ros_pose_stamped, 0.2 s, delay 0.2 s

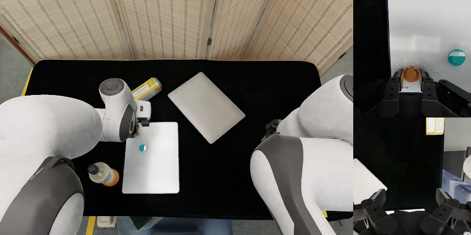R 325 -247 297, -1 1 -100, -100 1 1, 85. L 499 179 29, 0 -1 -100, -100 -7 0, 26. Camera 183 -19 852, 41 3 -91, 3 -100 -2
right_pose: {position: {x: 0.3249, y: -0.2471, z: 0.2967}, orientation: {x: -0.704, y: 0.710, z: 0.007, w: 0.000}}
right_gripper: {position: 0.0849}
left_pose: {position: {x: 0.4993, y: 0.1794, z: 0.0288}, orientation: {x: 0.730, y: -0.684, z: 0.001, w: 0.003}}
left_gripper: {position: 0.0263}

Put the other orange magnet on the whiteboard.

left_pose: {position: {x: 0.4972, y: 0.1797, z: 0.0298}, orientation: {x: 0.730, y: -0.684, z: 0.000, w: 0.005}}
left_gripper: {position: 0.0472}
